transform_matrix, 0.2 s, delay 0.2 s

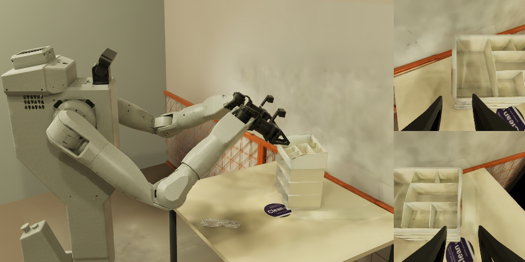R 827 -67 324, 84 -1 -54, -1 -100 0, 39. L 831 154 320, 83 -1 -55, -1 -100 0, 37. Base. Camera 368 -1613 943, 6 94 -34, 100 -6 0
right matrix: 0.541 -0.009 0.841 0.827 -0.005 -1.000 -0.008 -0.067 0.841 0.000 -0.541 0.324; gripper: 0.039
left matrix: 0.550 -0.014 0.835 0.831 -0.010 -1.000 -0.010 0.154 0.835 -0.003 -0.550 0.320; gripper: 0.037
base: 0.000 0.000 0.000

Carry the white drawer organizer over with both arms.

right matrix: 0.540 -0.008 0.842 0.827 -0.005 -1.000 -0.007 -0.067 0.842 -0.001 -0.540 0.325; gripper: 0.038
left gripper: 0.038
base: 0.006 -0.006 0.003
